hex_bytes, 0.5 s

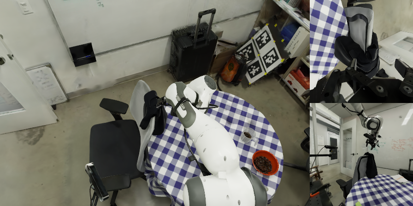R 52 1000 617, -51 85 15, -86 -51 -3, 88. Camera 1453, 0 84 55, 100 0 0

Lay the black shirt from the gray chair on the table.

7CB80284F7C47F780F000
